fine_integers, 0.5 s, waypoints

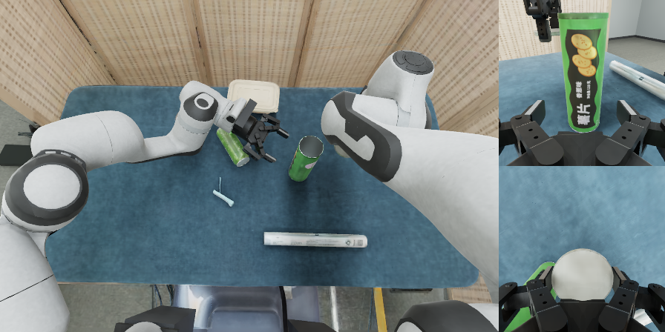R 583 -258 166, -1 1 -100, -46 -89 0, 66. L 589 -74 107, -36 -89 -28, -93 38 -1, 85. Camera 224 -10 854, 37 3 -93, 9 -100 0
58272,-25754,16600,-30475,7357,235,6619,58885,-7402,10660,10732,-16142,8244,8480

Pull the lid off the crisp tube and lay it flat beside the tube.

59739,-27033,7540,-29473,10961,18,2628,58483,-3773,10698,11453,-20689,5028,7563
